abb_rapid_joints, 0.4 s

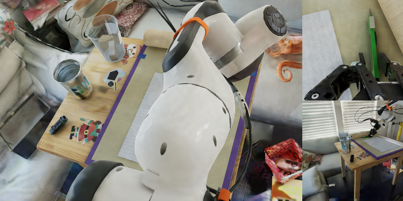R joints -27 26 11 -93 39 122 82, 713 -93 30, 32 55 -77, 87 -50 0, 30. Camera 151 -179 724, 51 26 -82, 13 -97 -22
MoveAbsJ [-27.5,26.1,11.2,-93.4,39.3,121.6,82.1], vmax, fine, tool0;
g_MoveTo 30.1;

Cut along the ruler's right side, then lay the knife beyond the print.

MoveAbsJ [-27.5,27.2,11.4,-92.0,39.4,121.4,82.0], vmax, fine, tool0;
